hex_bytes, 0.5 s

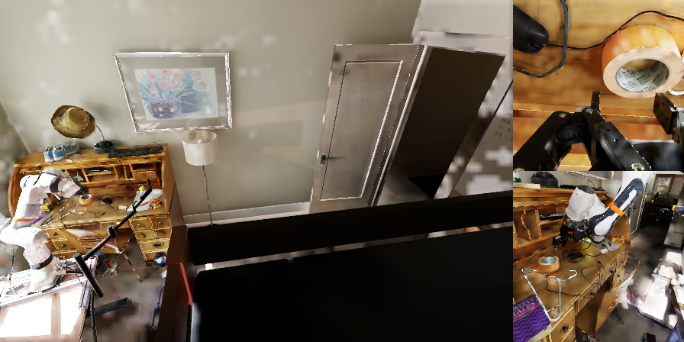R -1573 1327 1736, -7 86 51, -98 3 -19, 52. Camera 1466, 0 53 85, 100 0 0

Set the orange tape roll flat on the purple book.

7BE79284B7D3846879638
